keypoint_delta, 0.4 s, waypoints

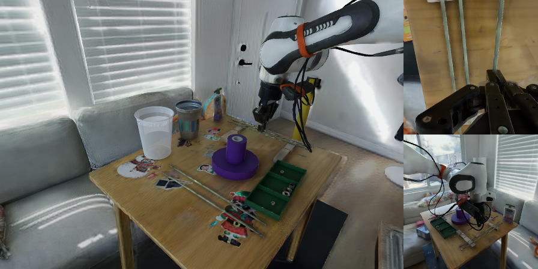R 214 369 726, -6 100 2, -70 -3 -72, 5. Camera 424, 1 48 88, 100 -2 0

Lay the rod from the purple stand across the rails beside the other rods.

R506516501496498504505500509
